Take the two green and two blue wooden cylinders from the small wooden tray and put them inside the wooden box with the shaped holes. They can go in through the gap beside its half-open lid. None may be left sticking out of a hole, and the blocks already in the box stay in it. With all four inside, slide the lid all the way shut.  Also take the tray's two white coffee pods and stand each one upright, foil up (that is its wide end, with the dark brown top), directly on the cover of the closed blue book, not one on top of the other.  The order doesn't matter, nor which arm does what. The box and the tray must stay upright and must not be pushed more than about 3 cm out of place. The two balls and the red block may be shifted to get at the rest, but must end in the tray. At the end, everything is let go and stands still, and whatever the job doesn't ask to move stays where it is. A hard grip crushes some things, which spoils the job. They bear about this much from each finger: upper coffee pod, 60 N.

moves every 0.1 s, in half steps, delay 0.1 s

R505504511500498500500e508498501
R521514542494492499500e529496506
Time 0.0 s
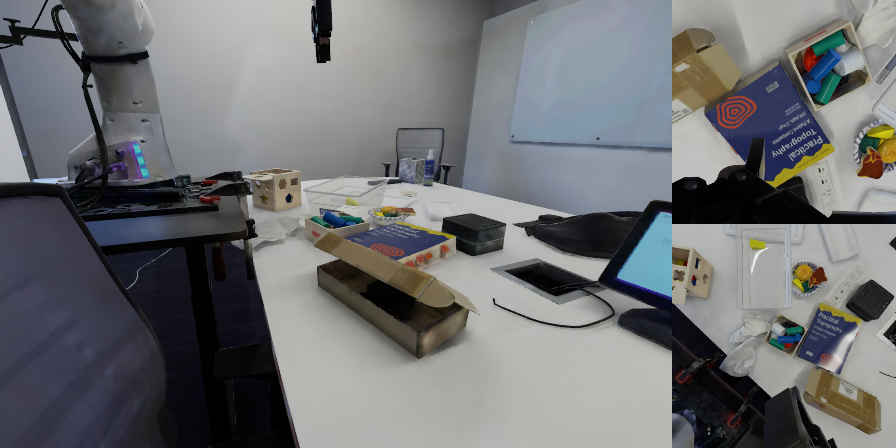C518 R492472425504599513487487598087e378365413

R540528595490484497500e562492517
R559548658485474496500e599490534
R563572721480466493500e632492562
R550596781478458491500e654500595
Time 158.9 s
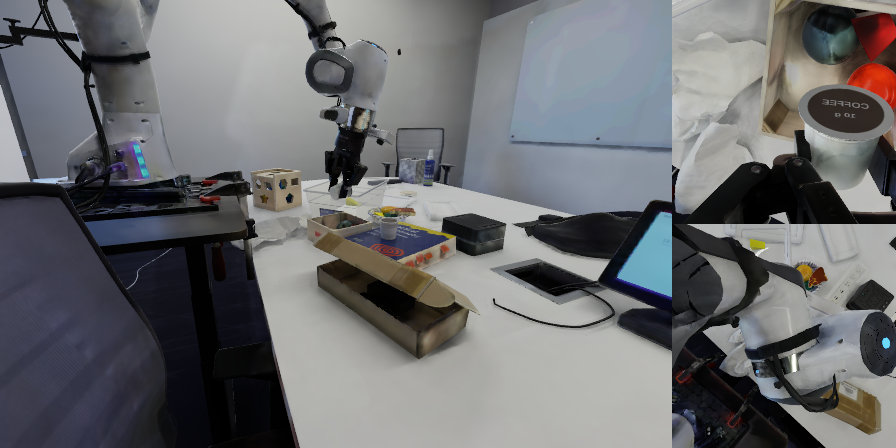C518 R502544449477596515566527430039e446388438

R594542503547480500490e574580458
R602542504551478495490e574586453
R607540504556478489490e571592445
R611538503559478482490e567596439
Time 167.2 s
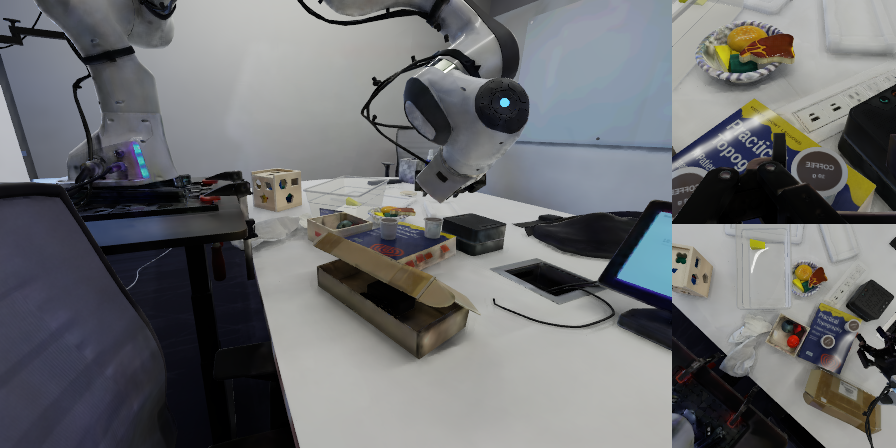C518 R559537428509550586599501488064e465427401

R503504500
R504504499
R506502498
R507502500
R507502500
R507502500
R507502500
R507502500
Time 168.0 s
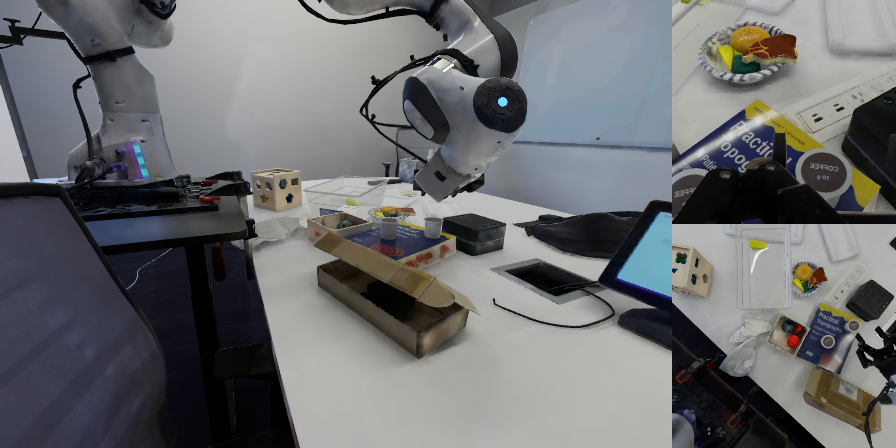C518 R559537428509550586599502488064e465427401

R506502498
R504504499
R504504499
R504504499
R504504499
hold
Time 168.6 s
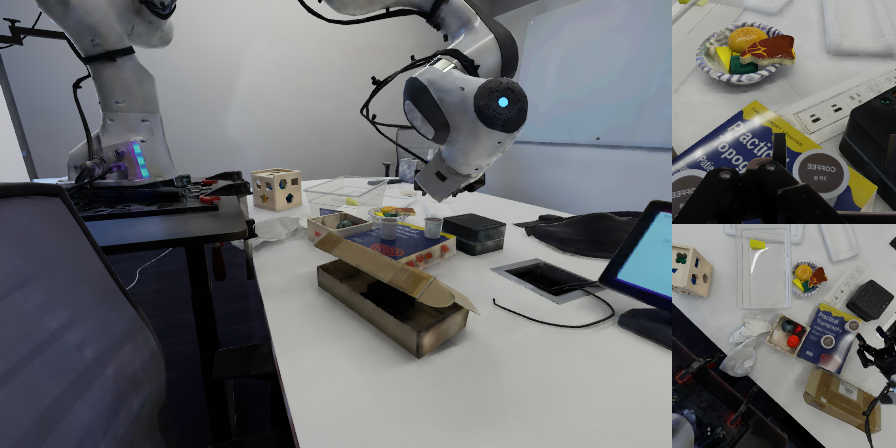C518 R559537428510550586599501488064e465427401

hold
hold
hold
hold
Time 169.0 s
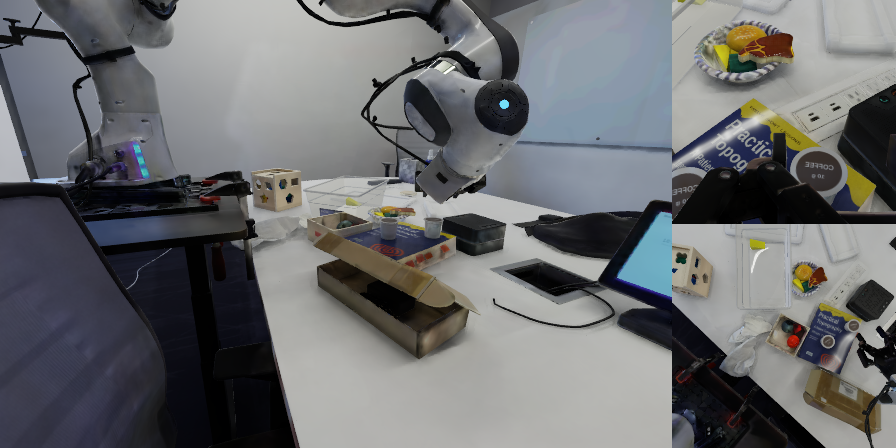C518 R560538428510550586599501488064e466428401

hold
hold
hold
hold
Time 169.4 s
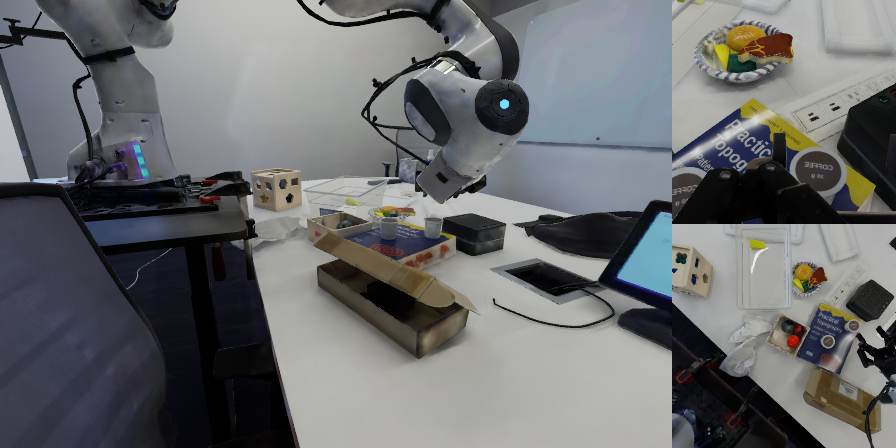C518 R560538428510550586599501488064e466428401

hold
hold
hold
hold
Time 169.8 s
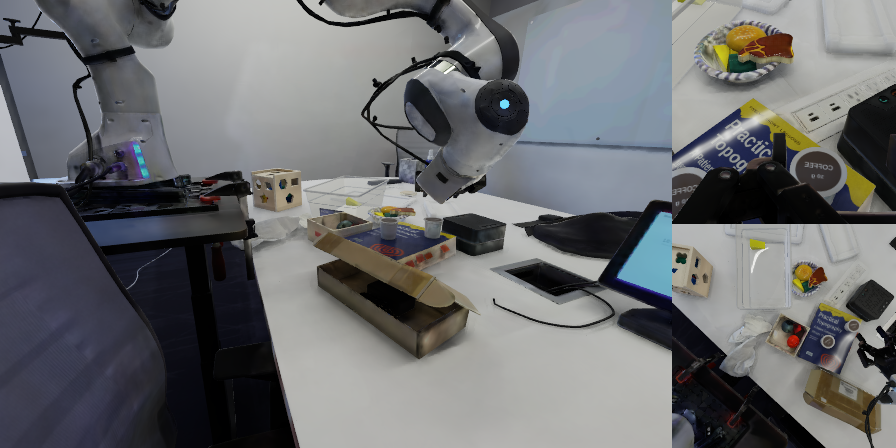C518 R560538428510550586599501488064e466428401

hold
hold
hold
hold
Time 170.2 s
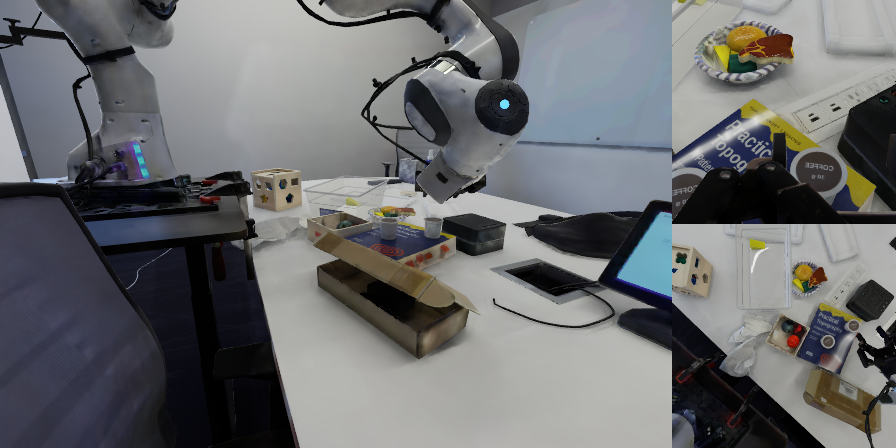C518 R560537428510550586599501488064e466428401

done
